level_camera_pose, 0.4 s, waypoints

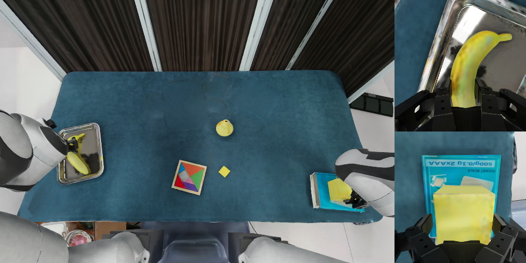R 536 796 122, 0 100 -2, -7 -2 -100, 85. L -531 835 268, -7 100 6, 80 2 60, 31. Camera 877, 0 92 40, 100 0 0
R634699280500600498493498400085 L367709317493600506580502560031

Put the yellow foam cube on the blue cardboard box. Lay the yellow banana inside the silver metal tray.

R634683280500600500491500400085 L367710318495600507580500560052
